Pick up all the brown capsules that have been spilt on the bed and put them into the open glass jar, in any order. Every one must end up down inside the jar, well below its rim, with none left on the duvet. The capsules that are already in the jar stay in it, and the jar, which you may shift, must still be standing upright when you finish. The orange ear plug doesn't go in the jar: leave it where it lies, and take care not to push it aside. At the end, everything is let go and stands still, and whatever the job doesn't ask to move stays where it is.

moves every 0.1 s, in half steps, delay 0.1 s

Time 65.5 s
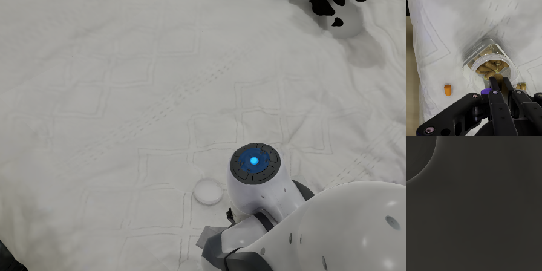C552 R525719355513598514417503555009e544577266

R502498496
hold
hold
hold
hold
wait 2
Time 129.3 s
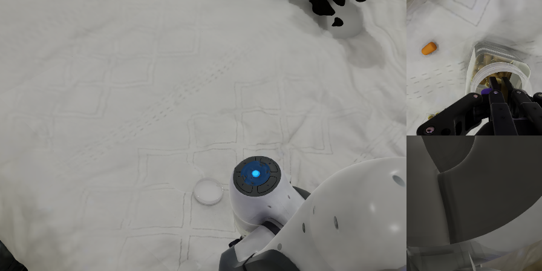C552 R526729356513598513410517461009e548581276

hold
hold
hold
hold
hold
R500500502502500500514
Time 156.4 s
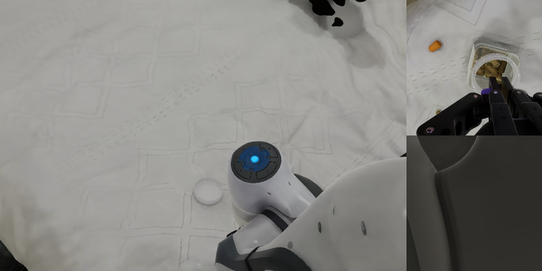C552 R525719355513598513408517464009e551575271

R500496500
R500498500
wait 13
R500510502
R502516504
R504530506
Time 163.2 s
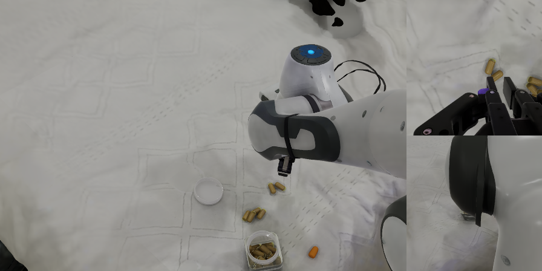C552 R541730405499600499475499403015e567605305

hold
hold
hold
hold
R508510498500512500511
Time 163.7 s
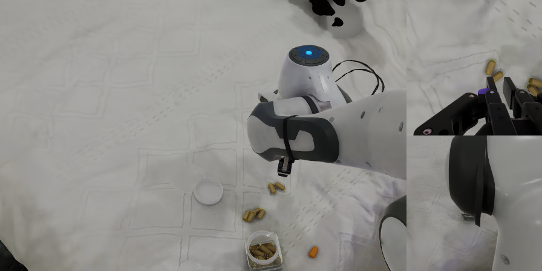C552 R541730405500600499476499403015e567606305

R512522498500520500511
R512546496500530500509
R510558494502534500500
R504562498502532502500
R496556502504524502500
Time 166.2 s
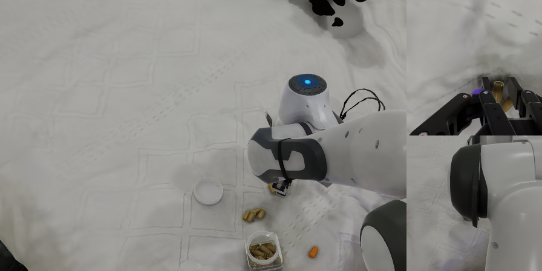C552 R543747404501600499455500410026e565615308

R500502496500498500473
R500504496500498500473
R500504494500498500476
R500502494498498500486
R500486494498498500491
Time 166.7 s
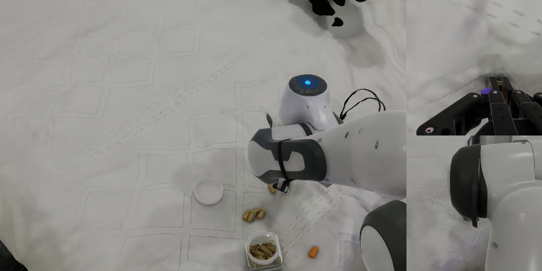C552 R543747404501600500455500410009e565615308

R500472494498498500491
R496438484498498500491
R494406474
R483376446
R477360416498500498491
R471366382502500494491
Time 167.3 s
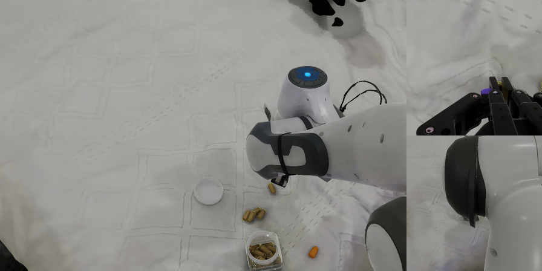C552 R541738403500600502456502410009e565608305

R468376358506502488491
R468394344510502486491
R468410336512502484491
R470428332514502484491
R472440332514500484491
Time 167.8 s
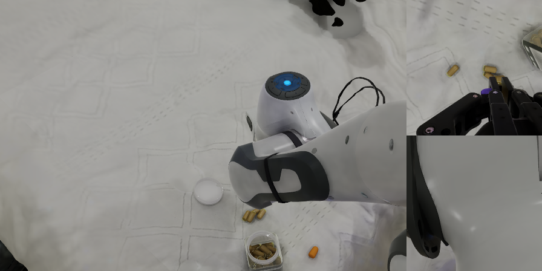C552 R531721382505600506457508410009e560586289

R478458350514500486491
R483472370512500490491
R495490408508502494491
R503502438504502496491
R512506470
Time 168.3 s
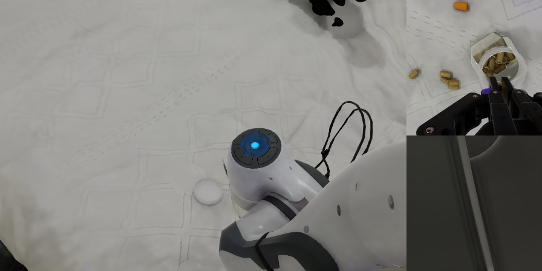C552 R524718357512599512457516411009e556575274

R514504490
R510496502
R506492506
R504490506
R504490506
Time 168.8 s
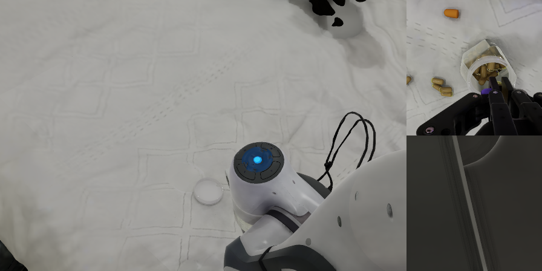C552 R525720354512599512457516411009e556574273

R504490506
R502490506
R502490504
R500492504
R500494502
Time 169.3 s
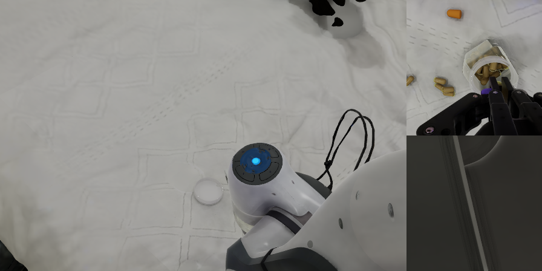C552 R525719355513598513457517411009e556574273

R502496500
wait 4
R504508498
R504514500
R506528500
R506538502
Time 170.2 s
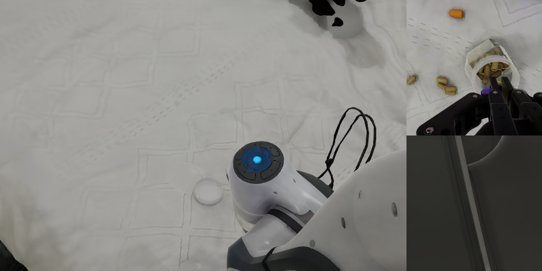C552 R526719355513598513457518412009e557574273

R504544504
R500546508
R496540510
R494536512
R494532514
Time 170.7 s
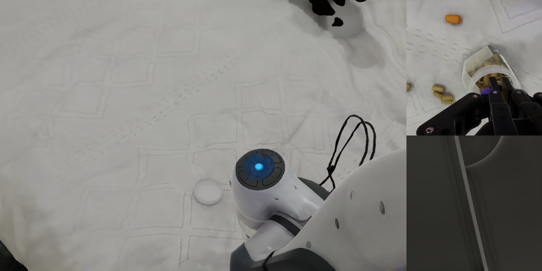C552 R528724354514598512457517411009e555576275

R492530516
R492530518
R492530518
R492526518
R490522516
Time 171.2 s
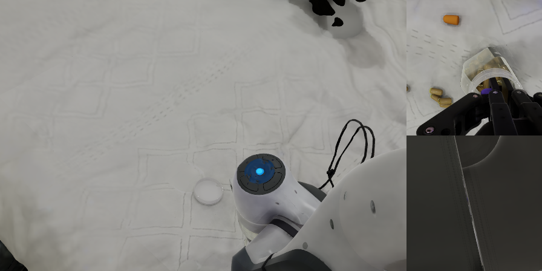C552 R528727354514598512457517411009e554578277

R490516516
R490514516
R490514514
R490514514
R492514512
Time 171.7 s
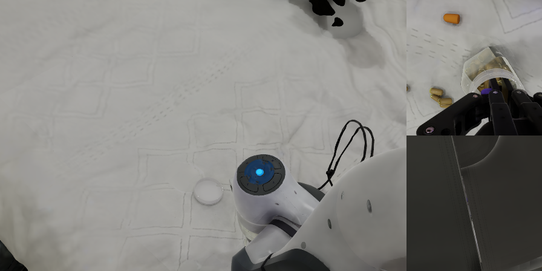C552 R528727355514598512457517411009e554578277

R494512508
R496506506
R496502502
hold
R498496498
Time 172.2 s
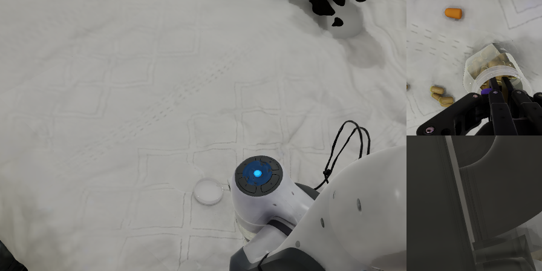C552 R527729356513598513457518411009e553580279

R500496496
R500498496
R500498496
R500496496
R502496496
R502496496
R502496496
R502496496
R502496496
R502496496
R502498496
R502498496
R502500496
R502500496
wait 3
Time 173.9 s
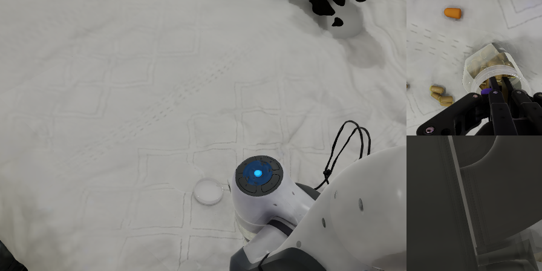C552 R527729356513598513457518411009e553580279

hold
hold
R500500500500500500514
R500498500500500500506
R498482496500500500506
R498468492
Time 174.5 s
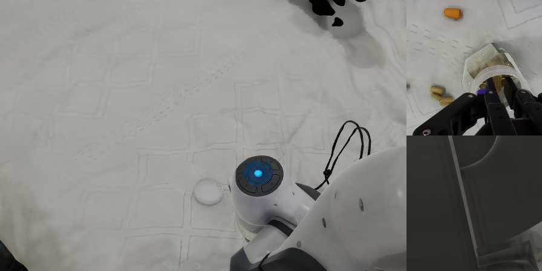C552 R527729356513598513457518411016e554579278

R496442486
R494422482
R502416522498510502500
R513418564496522504500
R521446612494542508500
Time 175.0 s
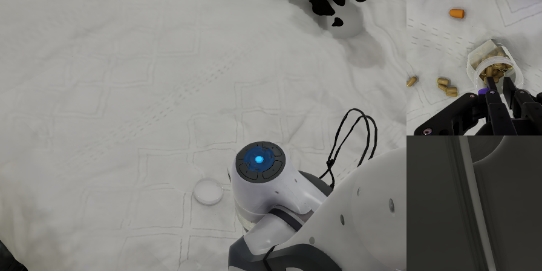C552 R526718357512598513455517413014e557575275

R524474648492556512500
R524508664492564514500
R520536670490568514500
R514566668490570514500
R508582666490572516500
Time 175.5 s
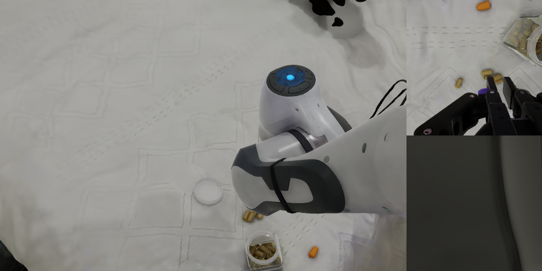C552 R535710380507600506424510435014e561580282

R502594644490562514500
R497598622492552512500
R489590588494532508500
R483582562496518504500
R480562540498508502500
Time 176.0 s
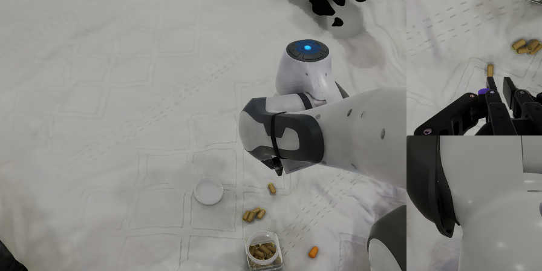C552 R539722400501600500406501465014e560597298

R480548526
R482532518
R484522516
R486518514
R488518512
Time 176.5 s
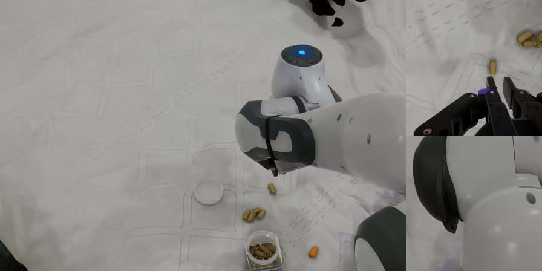C552 R538727403501600500406501467014e559603301

R490520508
R490520508
R492520508
R494514506
R496508504
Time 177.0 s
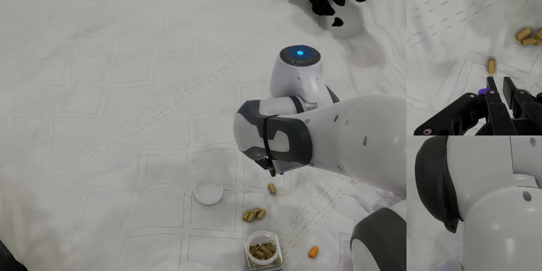C552 R537729404500600500405500468014e559605302

hold
R500496500
R500494500
R502496498
R502496496
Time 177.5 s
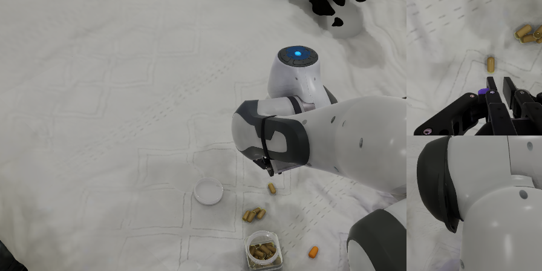C552 R536730405500600500405500468014e559607303

R502498496
R502498496
R502498496
R502498496
R502498496
R502498496
R502498496
R504498496
R504498496
R502498496
R502498496
R500496498
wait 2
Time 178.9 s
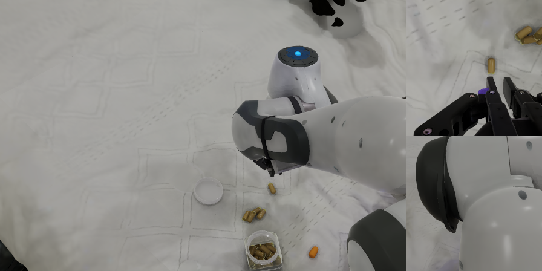C552 R536729404500600499406500467015e559606302

hold
hold
hold
hold
R500518500500498500511
R500534500500496500511
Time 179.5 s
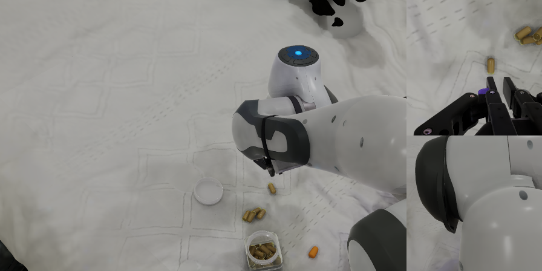C552 R537729404500600499406500467016e559606302

R500554500500496500509
R498566504
R496570510502496502500
R494566514504496502500
R490556520506496502500
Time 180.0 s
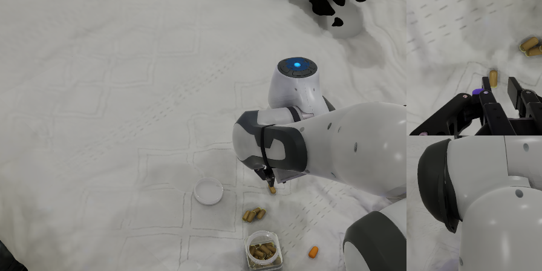C552 R538736401501600497406500465026e558609303

R488546522506498504500
R486538524506500504500
R486532524
R486530526
R486532526
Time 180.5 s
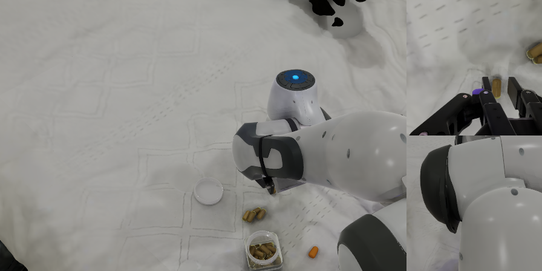C552 R538742401502600498407501464026e558612304

R486530524
R488528522
R488524520
R488518520
R488516520
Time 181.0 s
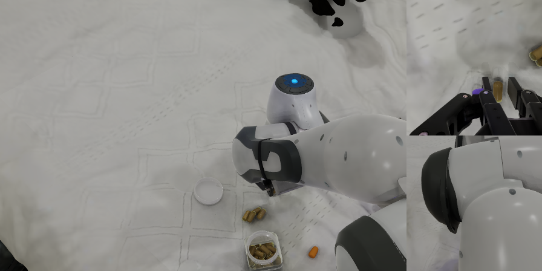C552 R538744401502600498407501464026e557613305

R488516520
R488516520
R488516520
R490514518
R494512516
R498506510
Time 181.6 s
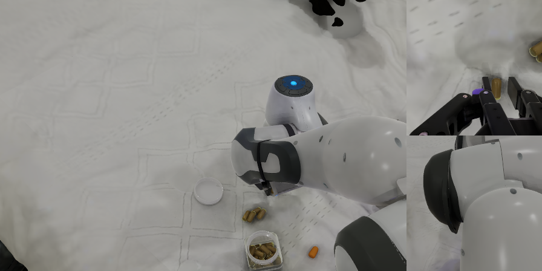C552 R537746402500600499407500464026e558615305

R500502506
hold
hold
R500496498
R500498496
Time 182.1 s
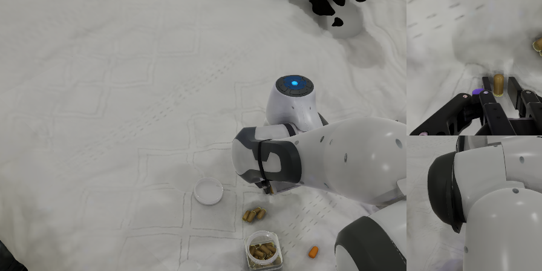C552 R537746404500600500407500464026e558616306

R502498496
R502498496
R502498496
R502498496
R502498496
R502498496
R502498496
R502498496
R502498496
R502498496
R502498496
R502498496
R502500496498500498473
R502500496498500498473
R502500496498500498476
R502498498500500500486
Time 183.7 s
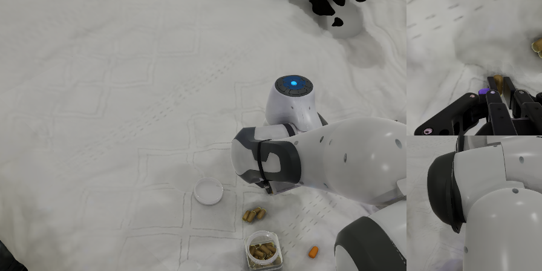C552 R536747403500600500407500464011e558616306

R502484500500500500491
R502470500500500500491
R500438492500500500491
R500412480
R493390450
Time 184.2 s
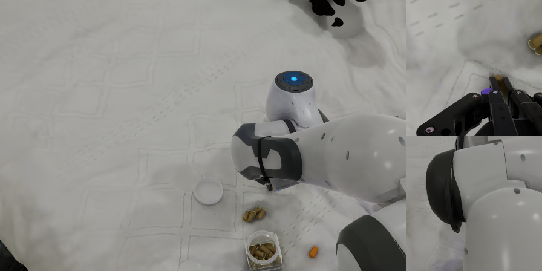C552 R536743404500600500407500464009e558613305

R487378422500500496491
R481386392504502492491
R479396368508502490491
R476414354512504488491
R476428346516504488491
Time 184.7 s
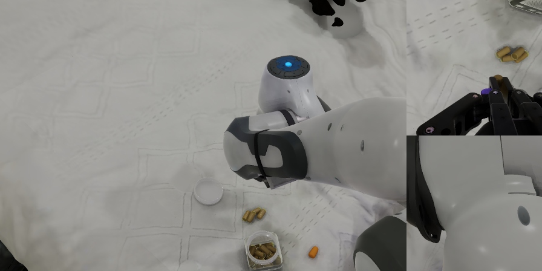C552 R532723391503600501407504462009e556594294

R478444342518504488491
R478456340518504490491
R480474358516502492491
R485488378514502496491
R493504416510502500491
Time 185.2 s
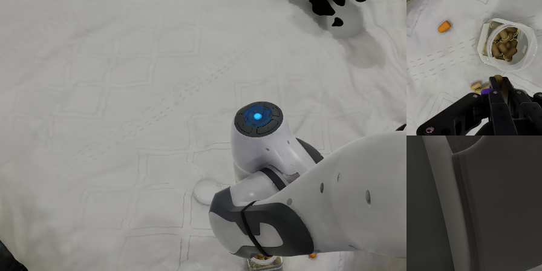C552 R526716364513599509408515463009e553578275

R499514448508504502491
R504516480508504504491
R504512500508504504491
R500506510506502504491
R496500514506502502491
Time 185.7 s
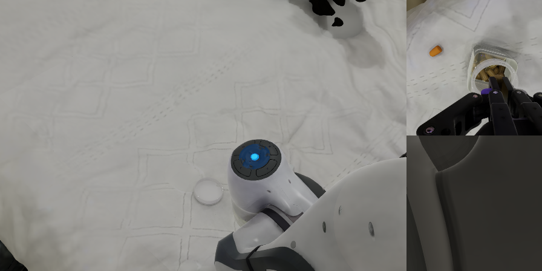C552 R526719353514598510408517464009e552574270

R494498516506502502491
R494498516506502502491
R494498516506502502491
R494498516506502502491
R494498514
R494500510
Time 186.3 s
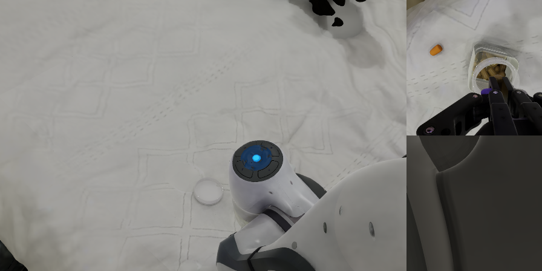C552 R526718354513598512408517464009e552574270

R496502506
R498502504
R500504504
R500504504
R500502504
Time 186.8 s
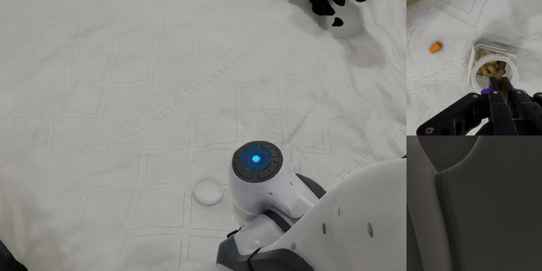C552 R525718355513598513408517465009e552574270

hold
hold
hold
hold
hold
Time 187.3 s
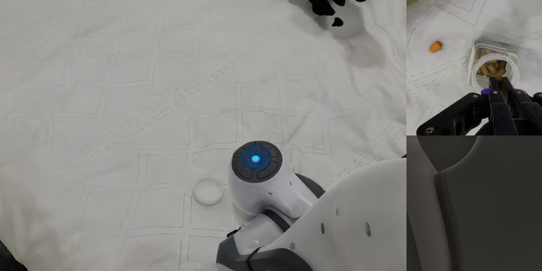C552 R525718355513598513408517465009e552575270

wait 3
R502506498
R502514498
R504526500
R504534502
R502538506
R502536506
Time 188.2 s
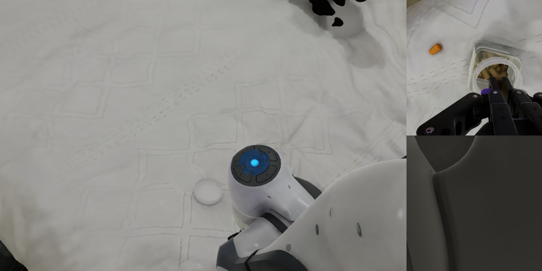C552 R526721355514598513408518465009e551576271

R500528506
R498524506
R494522504
R494520502
R492518502
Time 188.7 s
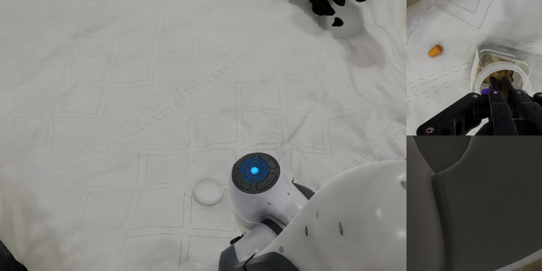C552 R528726356515598513408519465009e548579274

R492518502500500506491
R492514500500502506491
R492510500498502506491
R492506498498502506491
R490504498498502506491
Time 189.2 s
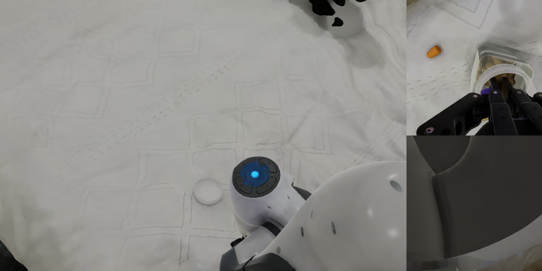C552 R528728356515598514408519465009e548580275

R490502498498502506491
R490502498
R492502498
R496502498
hold
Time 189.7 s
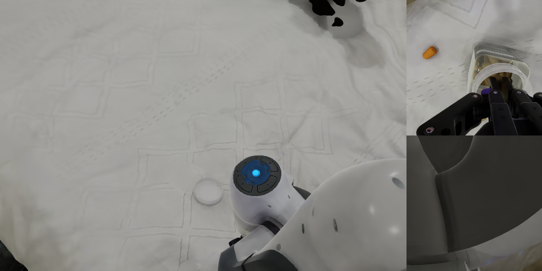C552 R527729356513598513407517466009e548581276

hold
hold
hold
hold
hold
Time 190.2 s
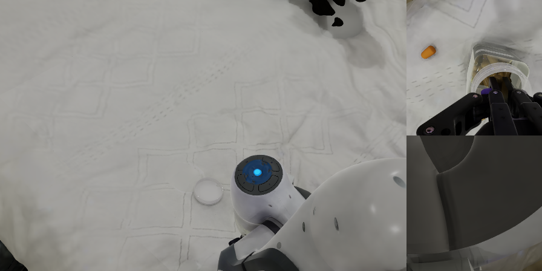C552 R526729356513598513408516465009e548581276

R502498498500500500514
R500498498500500500506
R500484496500500500506
R500468492
R496442486
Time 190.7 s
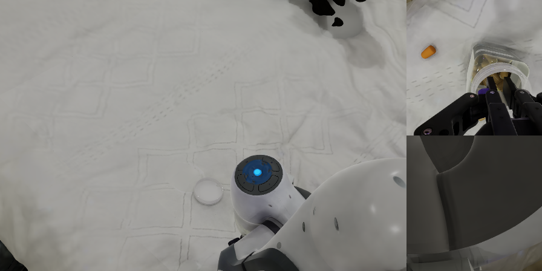C552 R526729356513598513408516465015e549580276

R494418480
R496408502494518502500
R500406528490536504500
R501432566484558508500
R499460598482572510500
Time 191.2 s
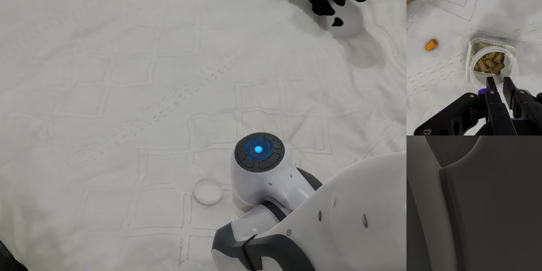C552 R524717359510599510405512473015e552577273

R497496612480580512500
R493526618478582512500
R487556612478584510500
R483572608476584510500
R479578586478574508500
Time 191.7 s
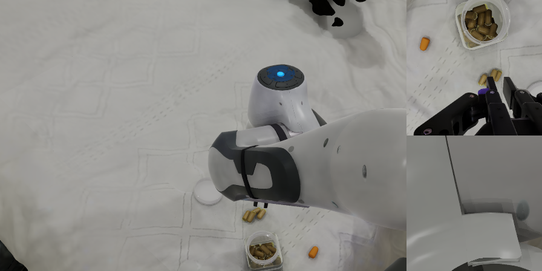C552 R525715377500600496402501519015e553584283

R479576568480566508500
R481566546486544504500
R482556528490528500500
R484538514492516498500
R486524506494510498500
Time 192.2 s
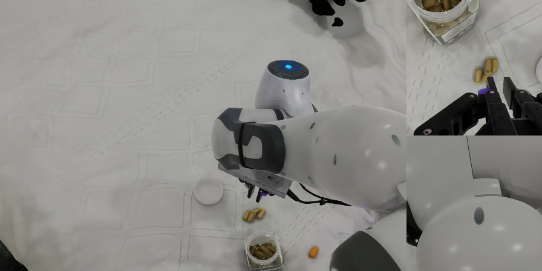C552 R524729387492599490412498547015e551599295

R490510504494508498500
R494502502496508498500
R496498502496508496500
R496496500496508496500
R496496500496506496500
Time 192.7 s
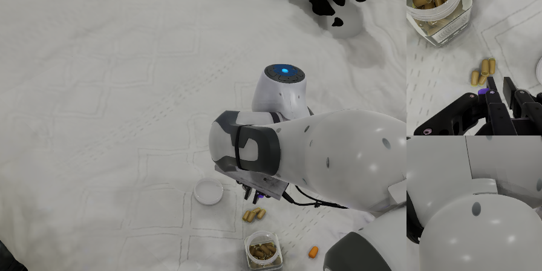C552 R523731388492599490413498548015e551602296

R496498498496506496500
R498498498496504496500
hold
hold
R504502500
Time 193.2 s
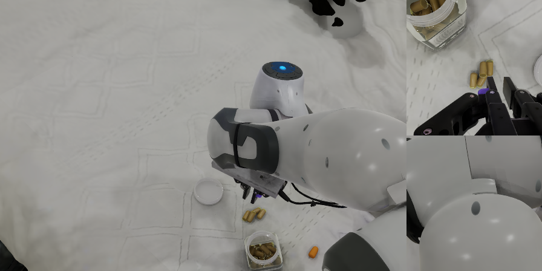C552 R522731388492599488414499551015e550602297

R504502500
R504500500
hold
hold
hold
